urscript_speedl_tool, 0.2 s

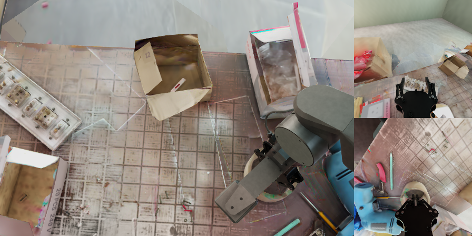R 166 907 193, -3 100 -4, -65 1 76, 5. L -326 736 351, 30 56 77, 94 -2 -35, 70. Camera 949, 0 95 31, 100 0 0

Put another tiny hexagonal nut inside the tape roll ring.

speedl(in_tool([0.002, 0.002, 0.027, 0.00, 0.00, 0.00]), a=5) # right
rq_move(255) # right
speedl(in_tool([0.000, 0.000, 0.000, 0.00, 0.00, 0.00]), a=5) # left
rq_move(0) # left
